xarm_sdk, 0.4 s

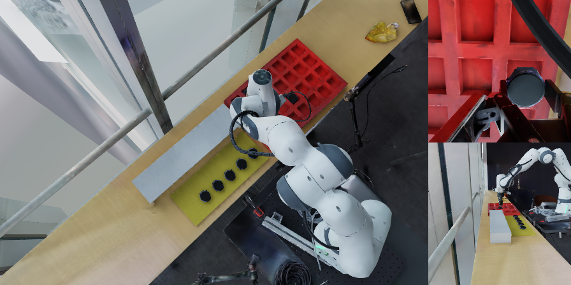R 625 -148 83, -1 -3 -100, -5 100 -3, 48. Camera 341 362 1466, 20 -19 -96, -67 -74 1
arm.set_servo_cartesian([624.8, -147.9, 83.1, -178.3, -0.7, -177.2])
arm.set_gripper_position(465)

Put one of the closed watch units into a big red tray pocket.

arm.set_servo_cartesian([629.6, -147.4, 66.3, -179.9, -0.2, -175.9])
arm.set_gripper_position(75)
